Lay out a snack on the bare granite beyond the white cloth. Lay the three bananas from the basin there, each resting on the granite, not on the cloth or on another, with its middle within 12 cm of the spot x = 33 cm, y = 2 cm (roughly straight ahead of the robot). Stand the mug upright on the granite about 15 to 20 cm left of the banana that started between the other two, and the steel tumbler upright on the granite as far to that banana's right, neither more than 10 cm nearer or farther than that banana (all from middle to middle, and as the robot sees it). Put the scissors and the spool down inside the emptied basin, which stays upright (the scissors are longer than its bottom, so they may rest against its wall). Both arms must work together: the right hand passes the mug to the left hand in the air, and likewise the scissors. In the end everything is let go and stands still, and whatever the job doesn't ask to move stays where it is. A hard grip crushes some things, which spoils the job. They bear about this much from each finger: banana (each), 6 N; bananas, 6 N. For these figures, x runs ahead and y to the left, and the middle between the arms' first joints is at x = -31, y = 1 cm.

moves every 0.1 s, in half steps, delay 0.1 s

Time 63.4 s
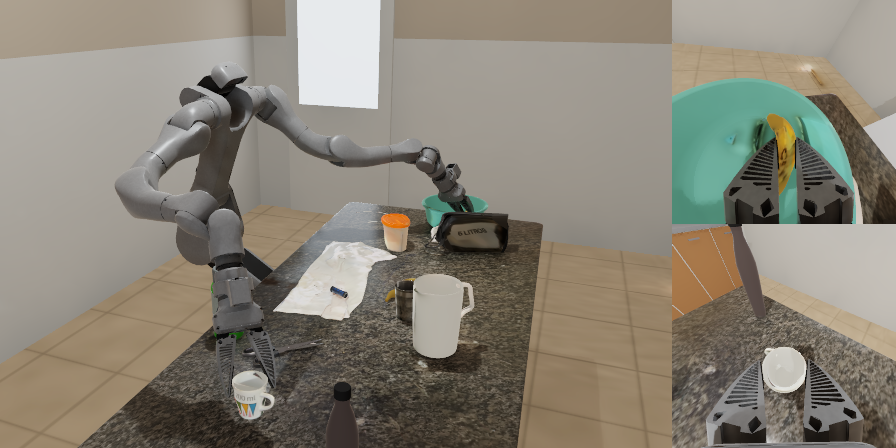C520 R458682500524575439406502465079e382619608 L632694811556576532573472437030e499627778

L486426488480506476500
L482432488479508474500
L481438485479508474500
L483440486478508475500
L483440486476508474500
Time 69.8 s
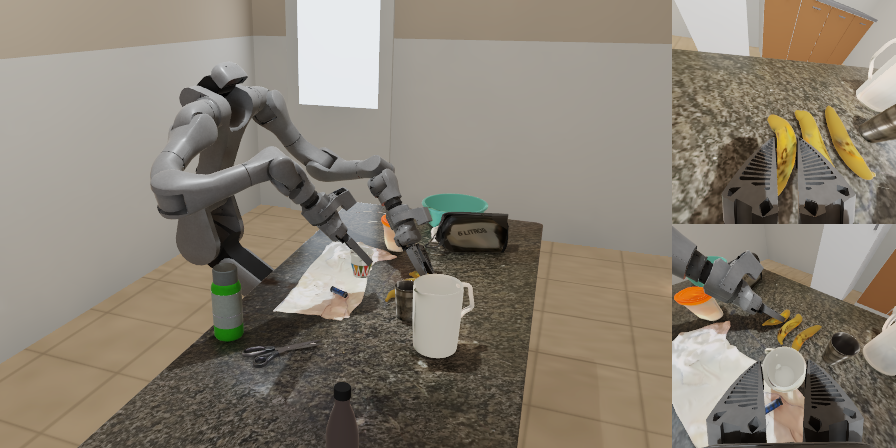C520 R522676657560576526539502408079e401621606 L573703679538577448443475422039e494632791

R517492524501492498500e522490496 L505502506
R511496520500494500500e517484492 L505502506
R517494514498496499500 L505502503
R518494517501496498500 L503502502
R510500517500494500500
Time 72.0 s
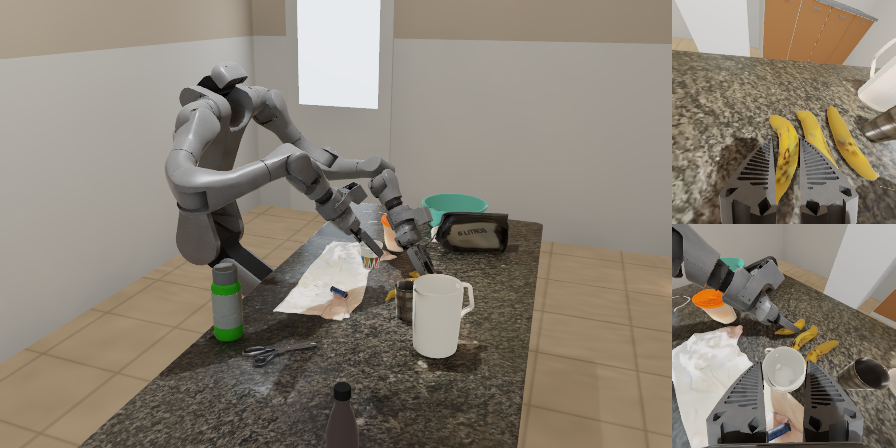C520 R529675667557575533549501413079e413619606 L573701680538577448443475421044e494630793

L485412526495512494506
L467424523491524489506
L455456527489530488510e487460590
L451476525489532488508e482456590
L459486528489532485510
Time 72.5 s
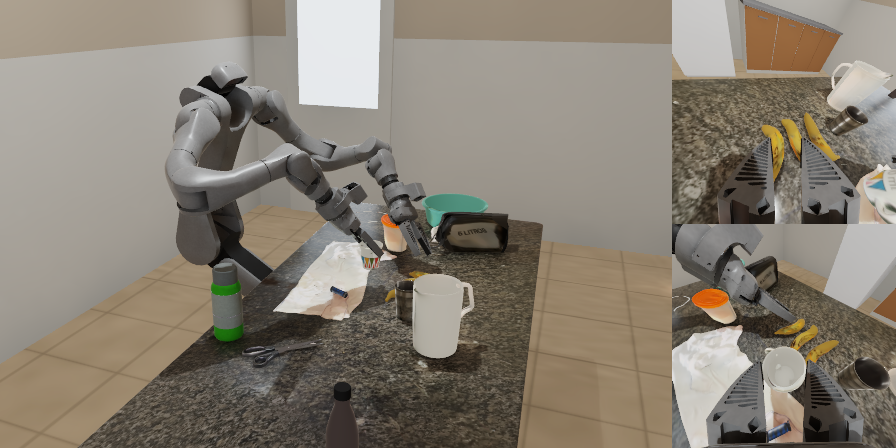C520 R529675667557575533549501413079e413619606 L566683684533569436429473435052e492624806

L455490523489532485508
L452494521489532485511
L452492518487532484508
L450492517486532485510
L449494518487532487507
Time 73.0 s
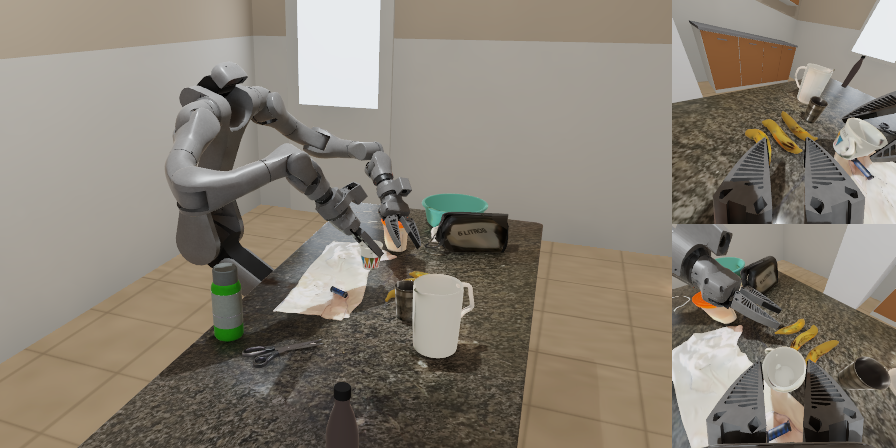C520 R529675667557575533549501413079e413619606 L555678688520556420410477462067e487616821

L452494518487532487510
L453492516486532485508
L453490516486532485511
L451492515489532485508
L452492511487532484510
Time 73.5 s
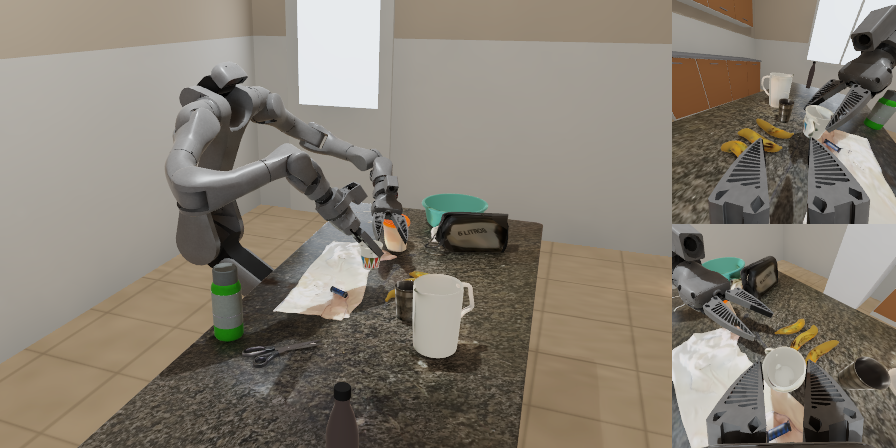C520 R529675667557575533549501413079e413619606 L542675691501543410401487492081e484613825

L451490505486534485508e501526484
L454494486486530488509
L463498470490522490507
L468500469491516492500
L483500472493508495500
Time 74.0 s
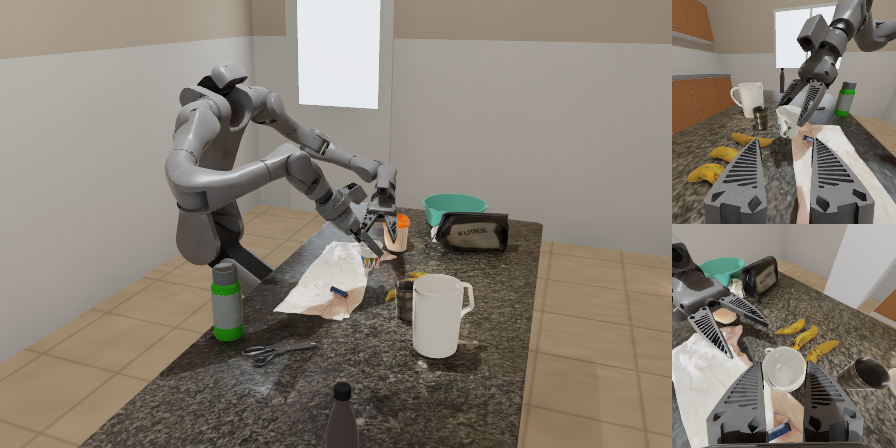C520 R529675667557575533549501413079e413619606 L531675690483535408402498517093e485618821

L489504473
L491506477
L494506481
L493506485
L495506487501502498500
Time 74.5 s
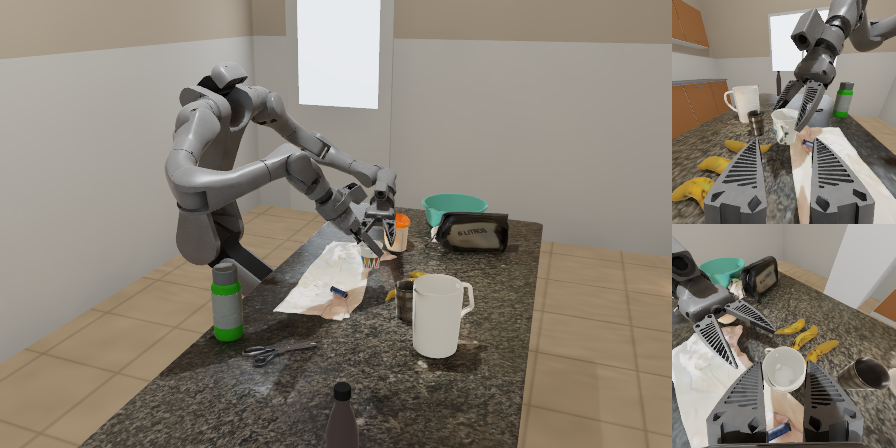C520 R529675667557575533549501413079e413619606 L529676685481533407402499520093e486621818

L495506487
L496504488
L498506489
L497506493
L498504496
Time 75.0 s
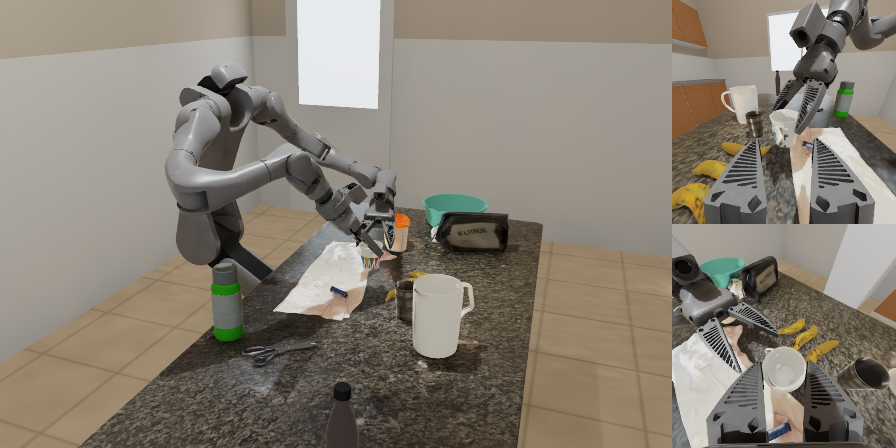C520 R529675667557575533549501413079e413619606 L528676682481533408402500520093e487622816

L498504499
L498504499
L498504499
L498504499
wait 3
L496512478491502503500
L494522455479502505500
L495512465483500503500
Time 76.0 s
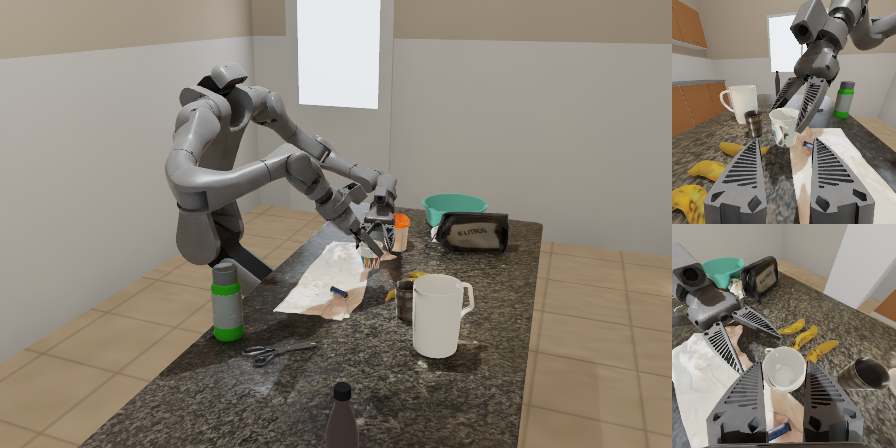C520 R529675667557575533549501413079e413619606 L528679679480530407402499521093e487624814

L495504465493500500500
L495506465496500499500
L494504462
L499500477
L498498482498500499495
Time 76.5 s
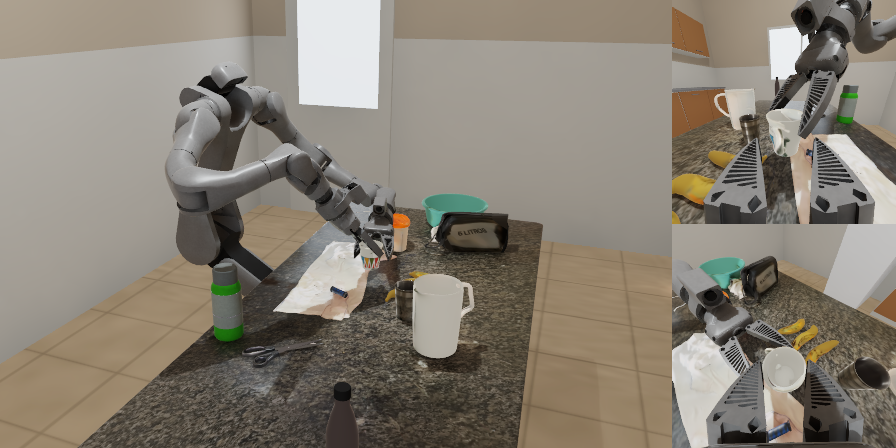C520 R529675667557575533549501413079e413619606 L526682671479524405402499521093e488630806

L498502482498500499495
L498502482
L500500483
L500498486
L499498487
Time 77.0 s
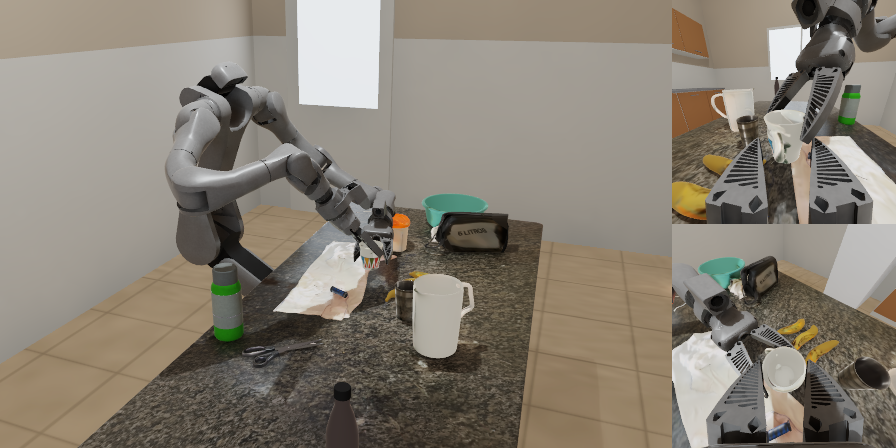C520 R529675667557575533549501413079e413619606 L526682667479523405402500521088e488632803

L501500488
L500502490
L501502491
L501502496500498500495
L501500498500498500495
